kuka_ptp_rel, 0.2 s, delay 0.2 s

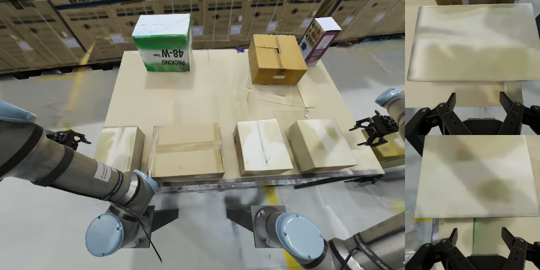R joints -136 -136 -70 -78 102 -141, 424 -852 162, -2 33 -95, 100 6 0, 88. L joints -26 -110 -116 -61 81 152, 348 623 152, 2 -33 -94, -100 -5 0, 87. Camera 82 -1 905, 44 0 -90, 0 -100 0

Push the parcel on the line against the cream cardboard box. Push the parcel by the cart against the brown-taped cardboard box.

R: PTP_REL {A1 0.03, A2 -0.43, A3 -0.45, A4 0.88, A5 0.01, A6 0.03}
L: PTP_REL {A1 -0.02, A2 -0.86, A3 -0.42, A4 1.28, A5 0.00, A6 -0.02}
L: GRIP(87.4)
